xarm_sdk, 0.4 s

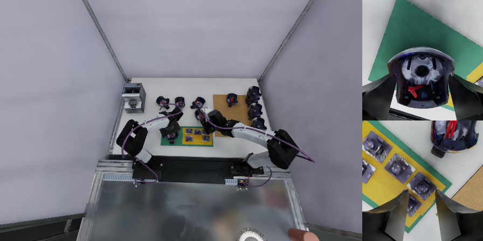R 242 -67 79, 50 42 -76, 64 -77 -1, 41. L 215 176 33, 26 16 -95, 50 -86 -1, 75. Camera -182 57 966, 47 5 -88, 4 -100 -3
right.set_servo_cartesian([242.5, -66.7, 79.1, -179.2, -40.5, 39.1])
right.set_gripper_position(394)
left.set_servo_cartesian([215.3, 176.2, 33.4, -179.4, -17.5, 30.0])
left.set_gripper_position(730)

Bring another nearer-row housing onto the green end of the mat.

right.set_servo_cartesian([241.7, -66.7, 73.8, -179.0, -39.5, 39.0])
right.set_gripper_position(388)
left.set_servo_cartesian([215.6, 176.5, 33.2, -179.3, -17.6, 30.0])
left.set_gripper_position(850)
